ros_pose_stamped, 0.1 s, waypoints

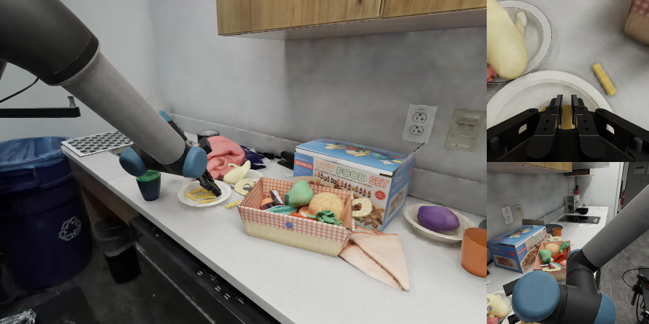R 611 269 32, 46 -28 -84, -52 -86 0, 11. Camera 167 -342 431, 63 68 -37, 73 -69 -2
pose: {position: {x: 0.6105, y: 0.2689, z: 0.0320}, orientation: {x: 0.924, y: -0.258, z: 0.273, w: 0.078}}
gripper: {position: 0.0115}

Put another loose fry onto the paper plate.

pose: {position: {x: 0.6105, y: 0.2689, z: 0.0312}, orientation: {x: 0.923, y: -0.259, z: 0.272, w: 0.079}}
gripper: {position: 0.0249}
